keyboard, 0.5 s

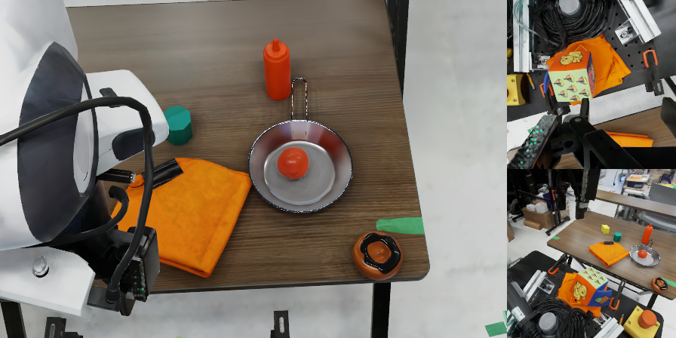R -141 644 221, 4 97 -23, -96 10 25, 70. Camera 930, 0 88 47, 100 0 0

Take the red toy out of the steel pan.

> d38 f8 w48 i3 e1
